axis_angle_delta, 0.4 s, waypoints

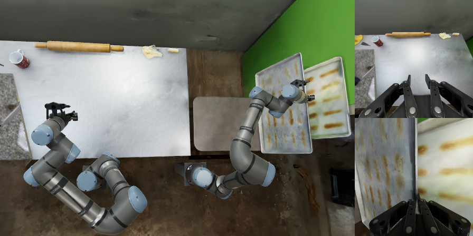R 461 -996 383, -3 -80 -60, -1 -60 80, 7. L 372 404 418, 45 -2 -89, 0 -100 2, 46. Camera 158 5 1632, 15 -14 -98, -2 -99 14

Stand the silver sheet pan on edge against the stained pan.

right position: 0.0 -0.6 -0.1; rotation: 0.83 -0.41 0.38 0.9; gripper: 0.0
left position: 0.0 0.0 0.0; rotation: 0.65 -0.31 0.70 0.1; gripper: 4.6
